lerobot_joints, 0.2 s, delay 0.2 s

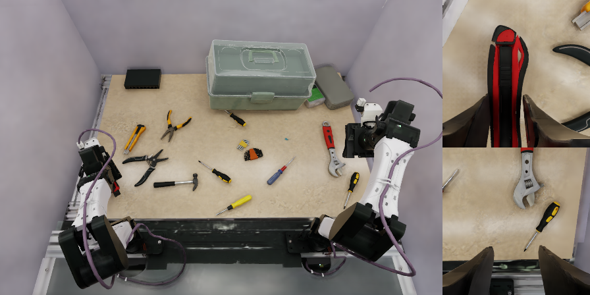R joints -27 72 73 -65 -12 -26, 236 -411 217, 47 -1 -88, -1 -100 1, 48. L joints 24 61 26 -15 -7 -7, 226 421 60, 52 36 -78, 55 -83 -2, 36. Camera -161 15 972, 48 -1 -88, -1 -100 0
{"right_j1.pos": -27.5, "right_j2.pos": 72.0, "right_j3.pos": 73.2, "right_j4.pos": -65.5, "right_j5.pos": -11.9, "right_j6.pos": -26.1, "right_grip.pos": 52, "left_j1.pos": 24.4, "left_j2.pos": 60.8, "left_j3.pos": 26.0, "left_j4.pos": -15.2, "left_j5.pos": -7.0, "left_j6.pos": -6.9, "left_grip.pos": 39}

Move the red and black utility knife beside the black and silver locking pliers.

{"right_j1.pos": -27.5, "right_j2.pos": 72.0, "right_j3.pos": 73.2, "right_j4.pos": -65.5, "right_j5.pos": -11.9, "right_j6.pos": -26.1, "right_grip.pos": 54, "left_j1.pos": 28.0, "left_j2.pos": 59.7, "left_j3.pos": 26.4, "left_j4.pos": -11.4, "left_j5.pos": -1.3, "left_j6.pos": -1.5, "left_grip.pos": 0}
